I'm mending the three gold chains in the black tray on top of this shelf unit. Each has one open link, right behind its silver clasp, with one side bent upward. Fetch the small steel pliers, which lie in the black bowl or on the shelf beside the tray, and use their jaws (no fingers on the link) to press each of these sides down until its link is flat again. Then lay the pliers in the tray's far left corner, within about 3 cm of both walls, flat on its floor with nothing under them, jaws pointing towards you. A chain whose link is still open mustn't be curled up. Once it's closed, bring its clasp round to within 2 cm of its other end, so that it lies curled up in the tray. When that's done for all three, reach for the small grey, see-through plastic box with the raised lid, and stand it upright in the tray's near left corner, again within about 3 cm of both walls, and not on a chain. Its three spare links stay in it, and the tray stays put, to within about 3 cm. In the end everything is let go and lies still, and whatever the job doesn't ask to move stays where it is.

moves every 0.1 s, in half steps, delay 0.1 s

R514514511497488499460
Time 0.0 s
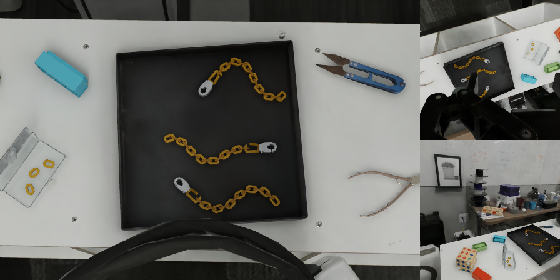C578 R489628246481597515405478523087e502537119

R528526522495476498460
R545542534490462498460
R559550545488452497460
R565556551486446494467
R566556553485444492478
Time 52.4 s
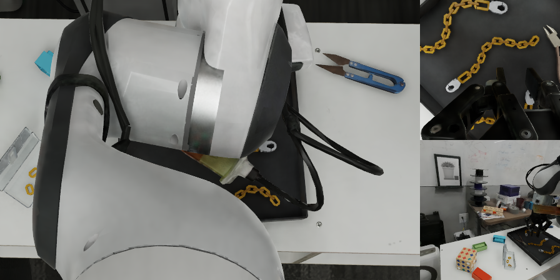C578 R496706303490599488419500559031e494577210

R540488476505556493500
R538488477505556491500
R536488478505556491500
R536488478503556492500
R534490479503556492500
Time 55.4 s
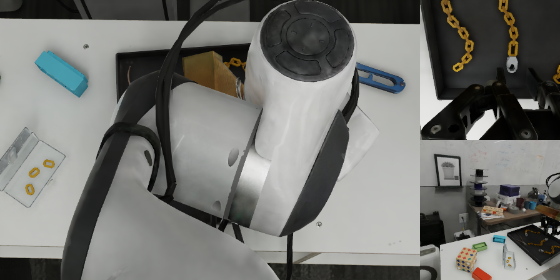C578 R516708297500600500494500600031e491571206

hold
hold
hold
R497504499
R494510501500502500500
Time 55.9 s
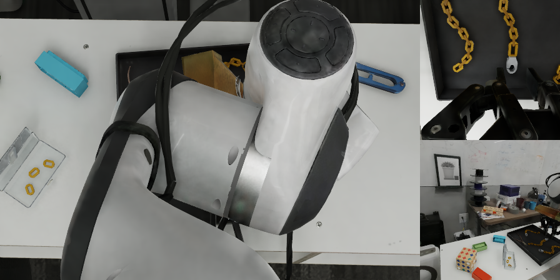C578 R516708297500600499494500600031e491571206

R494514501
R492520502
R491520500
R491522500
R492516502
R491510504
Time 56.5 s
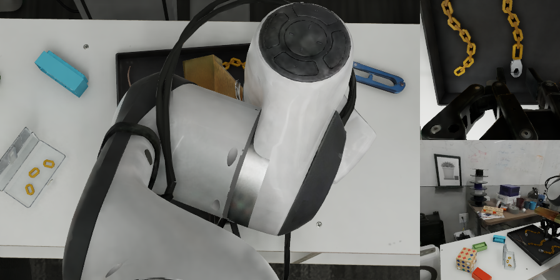C578 R516711296500600498495502600031e490573207

R492504506
R492502506
R494502505
R496502502
hold
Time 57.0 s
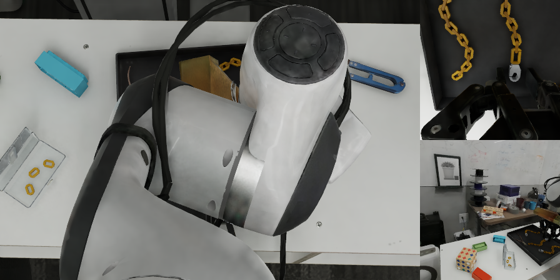C578 R515712296500600499495501600031e490573207

hold
R503500496
R503500496
R502500495
R500500496
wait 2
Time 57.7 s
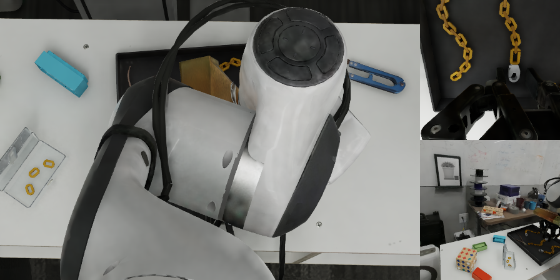C578 R515713297500600500495500600031e490574207

hold
hold
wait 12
R502500499500500500468
R502500499500500500468
R503500501500500500471
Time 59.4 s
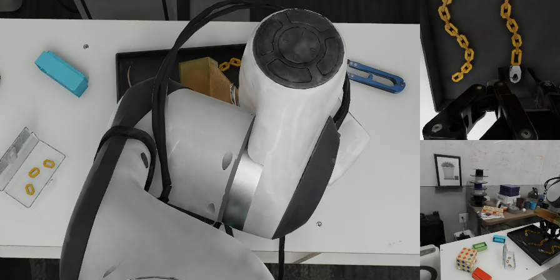C578 R515712296500600500495500600023e490573207

R501500502500500500482
R500500500500500500487
R500500500500500500487
R500500500500500500487
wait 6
R496494495500482500490
R491490491500466500490
R488490488500452500490
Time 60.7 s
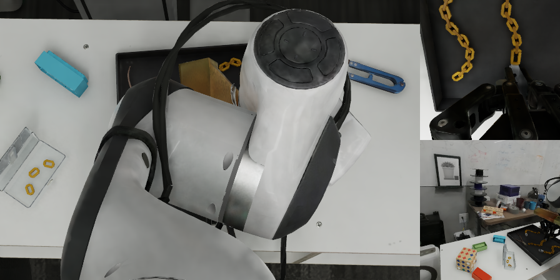C578 R514712296499600500492500600013e490573207

R489492487499444498490
R491494486499440498490
R492496488500440496490
R493498490501440497490
R493498490500438496490
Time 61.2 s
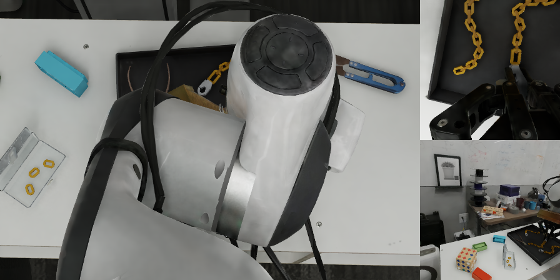C578 R511711295499600500461499592013e492571206

R494498492499438498490
R495498494498438496490
R496500495499440498490
R496500497500440496490
R495502498500440496490
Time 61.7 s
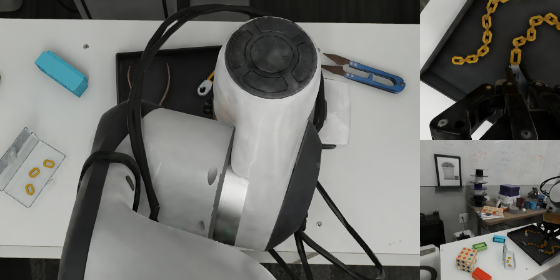C578 R508711294498600500430499572013e494570205

R496502500500438496490
R494502501498438496490
R495502503499438498490
R495502504499440498490
R497502508501440497490
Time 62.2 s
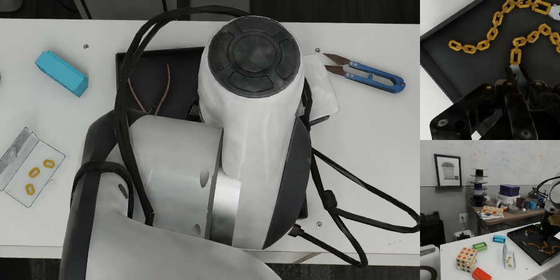C578 R504711295498600500409499542013e496569205

R497502512500440496490
R495504513500438496490
R494504516500438496490
R494504519498440496490
R495506522498440496490
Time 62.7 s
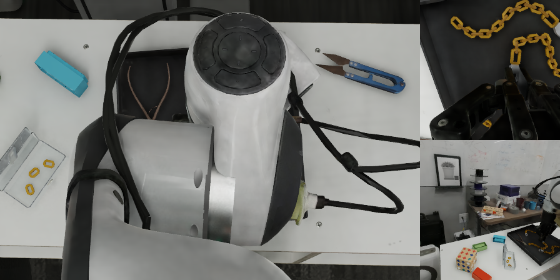C578 R501710296498600500400498506013e499569205

R495508522498440496490
R495510522498440496490
R495514522496440495490
R493516523496440495490
R493518526496440495490
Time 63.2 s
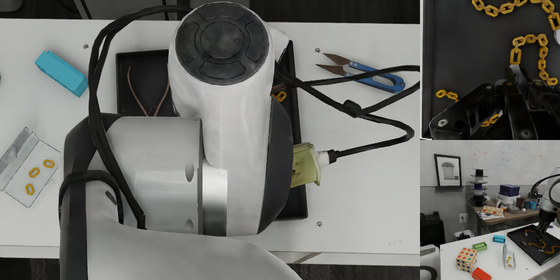C578 R498708298498600501405499470013e501569205

R491522527496440495490
R491522527496440495490
R491524527496440495490
R489524528496440495490
R488522526497440495490
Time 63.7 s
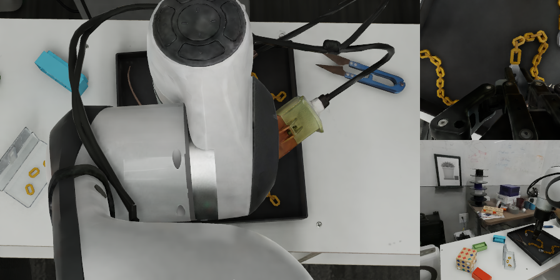C578 R493708301498600501422499438013e502571206

R487522524497440495490
R485522520496440495490
R484524517496440495490
R485524514496444495490
R487524511496450495490
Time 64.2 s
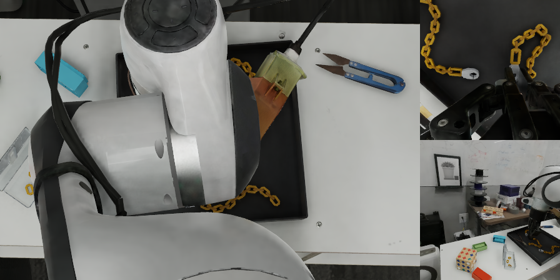C578 R488708303499600501449500414013e503573208

R491524509496458495490
R499522507496470495490
R501522506498474496490
R502522504498474496490
R498524501497472495490
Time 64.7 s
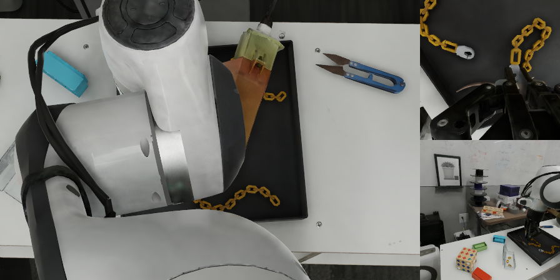C578 R484708303498600501469501405013e503574208

R497524499496476495490
R502524499496484495490
R507524501496490497490
R512522503496494495490
R514522502496496495490
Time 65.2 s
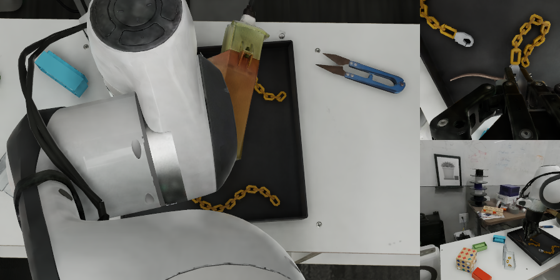C578 R482708303498600501479501402013e504574208

R514522502496496495490
R511520504
R508516507
R503508507
R501502506
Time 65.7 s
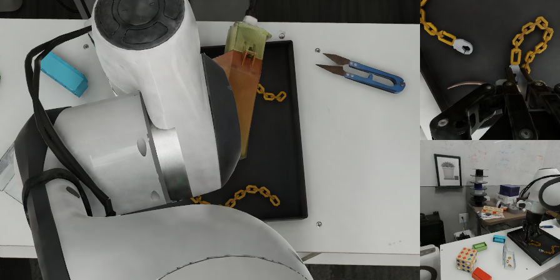C578 R483711303500600499481499402013e504576209

hold
hold
hold
R498498496
R498498496
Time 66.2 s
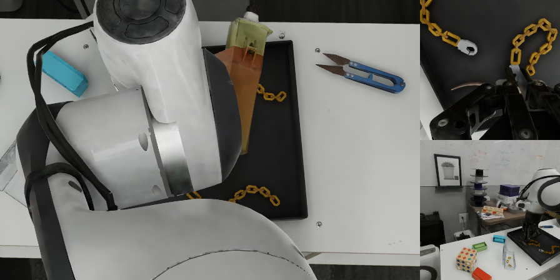C578 R483711304500600499481499402013e504577210

R498498496
R498498496
R500498496
R500498496
R503498496
R503498496
R503498496
R503498496
R503498496
R503498496
R503498496
R503498496
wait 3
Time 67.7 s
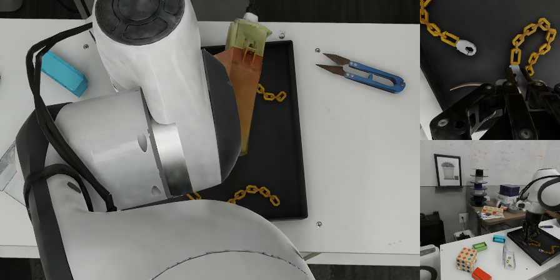C578 R484711303500600499481499402013e504577210

hold
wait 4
R496502497
R493502495
R493502495
R494500496
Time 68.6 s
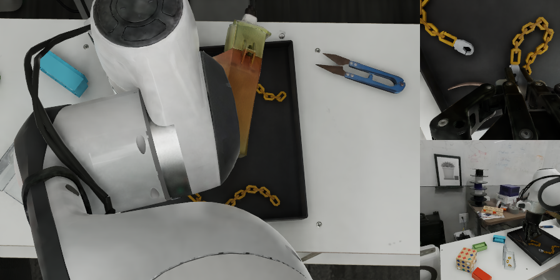C578 R483711303500600499482499402013e504576210

hold
hold
hold
hold
hold
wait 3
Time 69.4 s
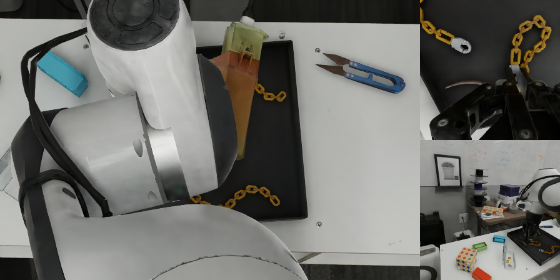C578 R483711302500600499481499402013e503576209

hold
hold
hold
R500500500500500500514
R500500500500500500511
R500500500500500500511
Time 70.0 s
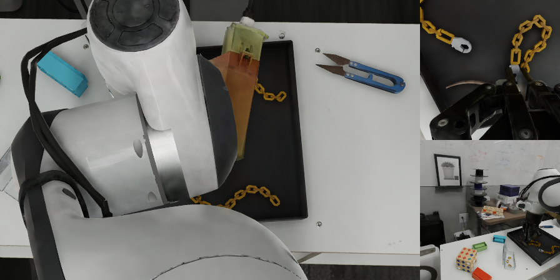C578 R483711302500600499481499402016e503576209

hold
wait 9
R501480497500502500500
R500460496500504500500
R504456480500516500500
R506458466500528500500
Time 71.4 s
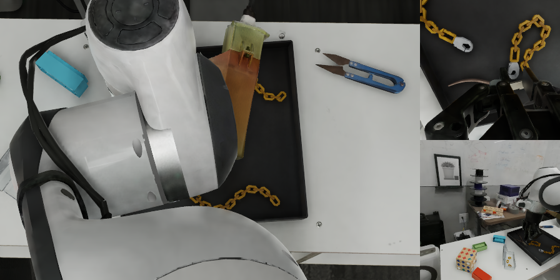C578 R483709303500600500480500402024e503574208

R509472445498540501500
R511484435498546501500
R511492430498548501500
R510496433498546501500
R506496444501538502500
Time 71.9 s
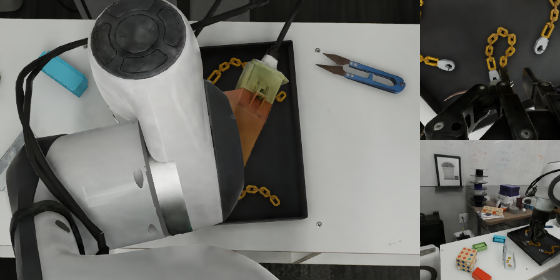C578 R485705295501600500456500410024e503567204

R502498454501532502500
R501500462501528502500
R500502469501524502500
R498502477500518500500
R497506484500512500500
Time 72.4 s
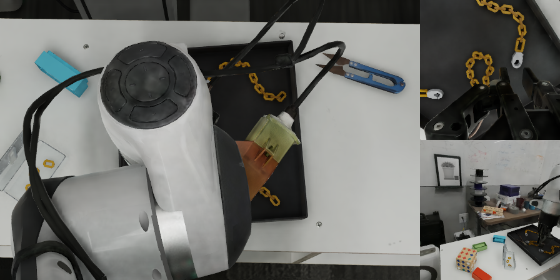C578 R487706287501600500439500420024e502563200

R494510492498508501500
R493514495499506503500
R493514499
R494512501
R493510503
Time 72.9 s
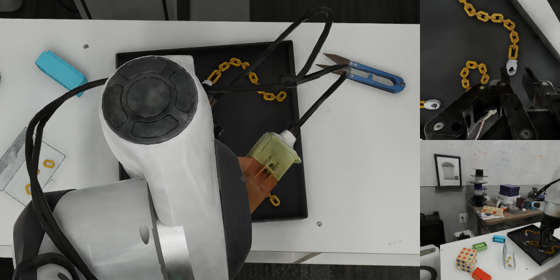C578 R487707285501600500436500424024e501562200

R492508506
R492508506
R492508506
R492508506
R492508506
R495506507
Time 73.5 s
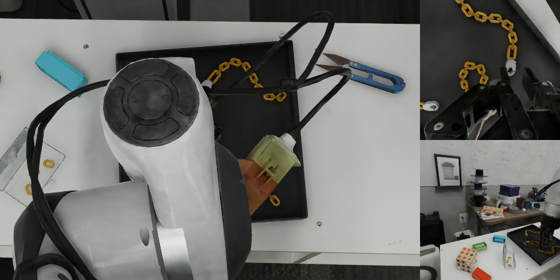C578 R487707284500600499435500424024e501562200

R497504508
R499502507
R499500507
R500500504
hold
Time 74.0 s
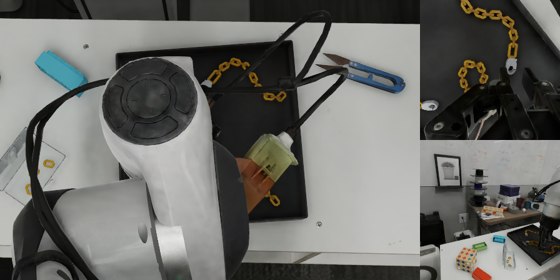C578 R486708285500600500435500424024e501563200

hold
hold
hold
hold
hold
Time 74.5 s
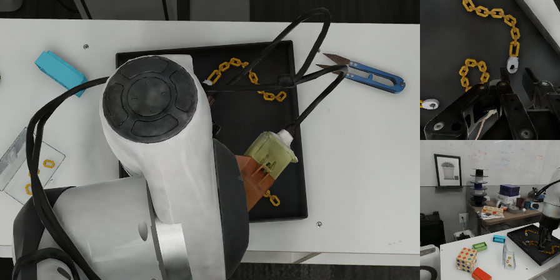C578 R486708285500600500435500424024e501563201

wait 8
R503504501500506500506
R505508502500510500506
R505508502500508500500
R508514503502508499500
R508518503501508497500
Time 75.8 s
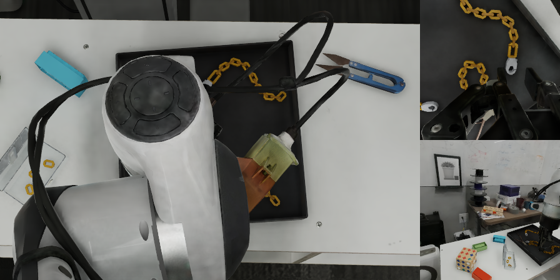C578 R486709285499600499434499425030e501564201

R506522504501508497500
R506524504502508499500
R505520506504506498500
R503514507504506498500
R504508509504504498500
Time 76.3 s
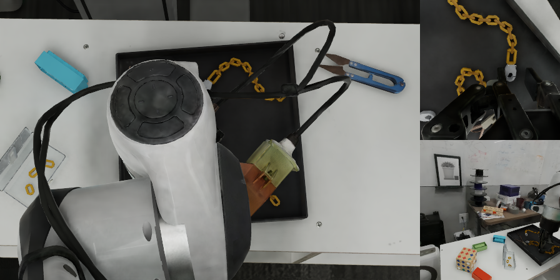C578 R487711284499600498433498426030e501565202

R505506511505504497500
R505504511505504497500
R504506509505504497500
R503506507
R502506504
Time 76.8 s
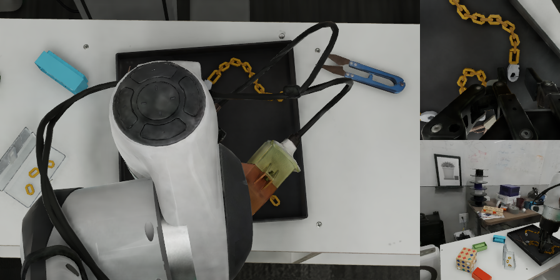C578 R487712285499600499432499427030e501565202

hold
hold
hold
hold
R504498500
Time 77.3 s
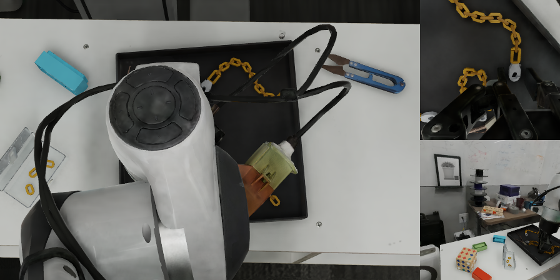C578 R487712285500600500431500427030e500566202

R504498498
hold
hold
hold
R500498500498500501470
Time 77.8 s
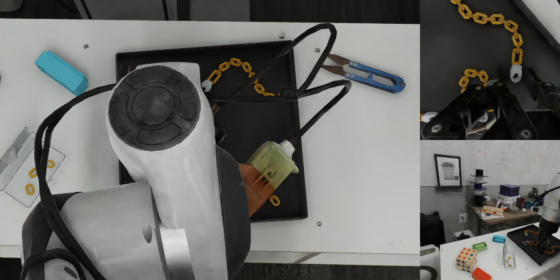C578 R487712285501600500432500427030e500566202

R500498500498500501470
R500498500498500501473
R500498500498500501483
R500498500498500501486
R500498500498500501487
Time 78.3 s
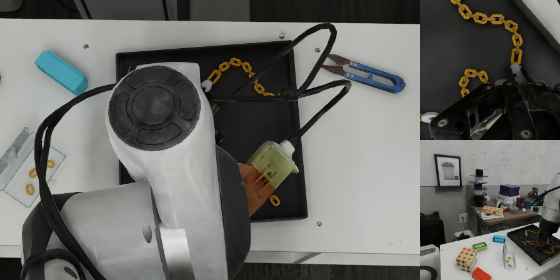C578 R487712285501600500432500427013e500566202

R499498498498500501487
hold
hold
hold
hold
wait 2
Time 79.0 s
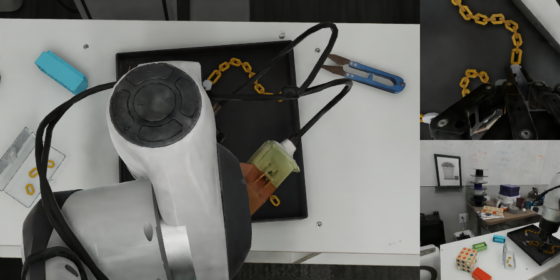C578 R487712285501600499432500427013e501566202

R501494497501518502490
R505490496500534500490
R507490497500548500490
R509490496500556500490
R512490497502558499490
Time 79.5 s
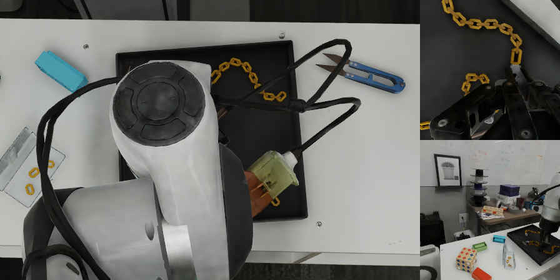C578 R488712285500600499422499438013e501565202

R512492497501560497490
R512494497501560497490
R512494497501560497490
R513494498501560497490
R513494500501562497490
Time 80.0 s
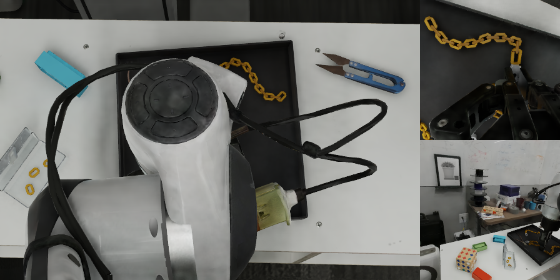C578 R490712285499600499405499469013e499565202

R514494502501562497490
R515494504502562499490
R514494506502560499490
R515494508501560497490
R515494508501560497490
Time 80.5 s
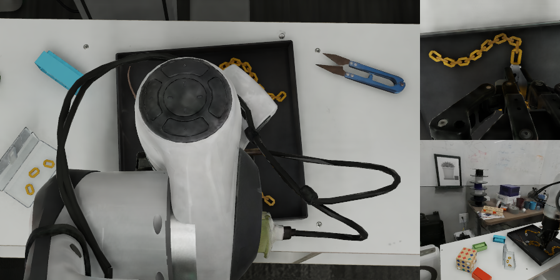C578 R492711286499600499400499506013e496565202

R516496510501560497490
R516498510501562497490
R516500510501562497490
R517502512499562498490
R518502514499560498490
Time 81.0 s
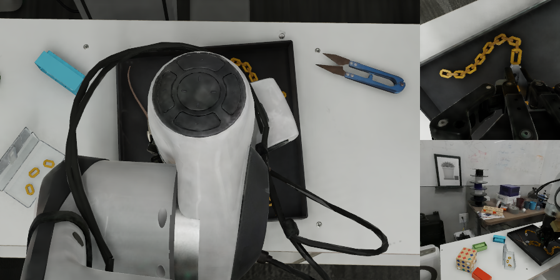C578 R495710287499600499409499542013e494565202

R519504515501560497490
R521506516501560497490
R520508515501560497490
R520508515501560497490
R520508515501560497490
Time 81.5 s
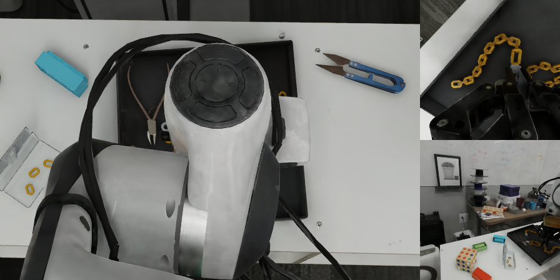C578 R498710289499600500430499571013e492566202

R520508515499562498490
R523508515498562496490
R525506515500562496490
R527506514500560496490
R526506512501560497490
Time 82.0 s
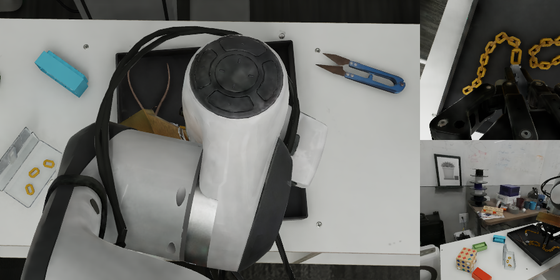C578 R502710290499600499461500592013e490567203

R527506509501560497490
R530506508501560497490
R533506504501560497490
R537506502501560497490
R540504496501562497490
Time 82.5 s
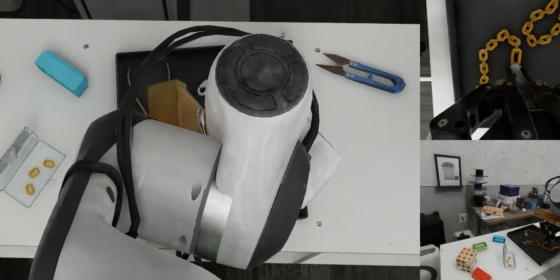C578 R507710290498600499496501600013e489568203

R544504490500562496490
R540502483500554496490
R535502476500544496490
R529502473501536497490
R523502473501530497490
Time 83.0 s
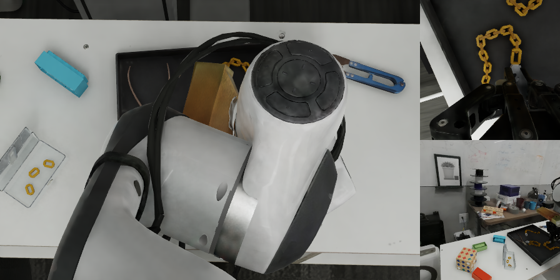C578 R514711288499600499528501596013e489568204

R518500478501522497490
R514496478503518496490
R509494478503516496490
R508492476504514498490
R508490476505514497490
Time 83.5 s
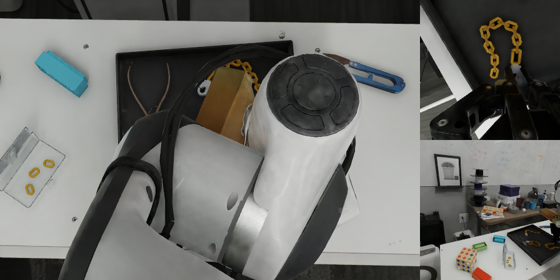C578 R516712285499600498538503592013e488568203

R508488480505512497490
R508488485505508497490
R506488488505506497490
R505488493505506497490
R505488493505506497490
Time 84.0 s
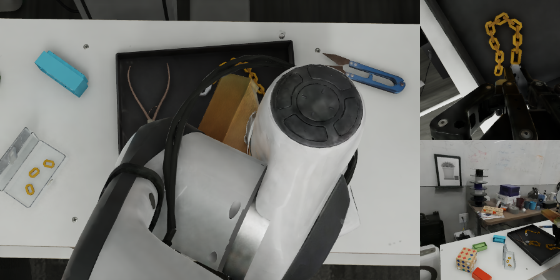C578 R517712283499600497541503591013e488567203

R505488496505506497490
R504490494505504497490
R502492495
R501494497
hold
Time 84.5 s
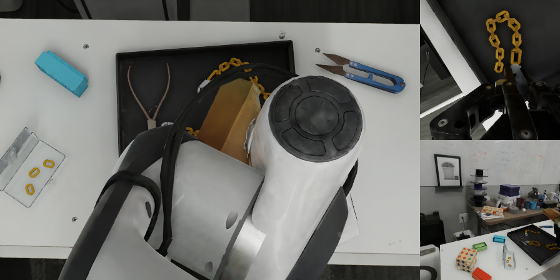C578 R517711282500600500543500590013e487566202

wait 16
R495504498
R490504494
R490504494
R490504494
R493504495
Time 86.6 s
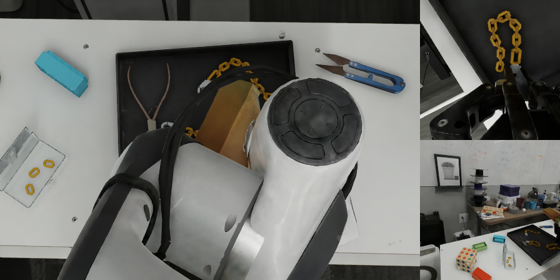C578 R517710282500600500543500590013e487566201

R493502495
R495502494
R497502495
R497502495
hold
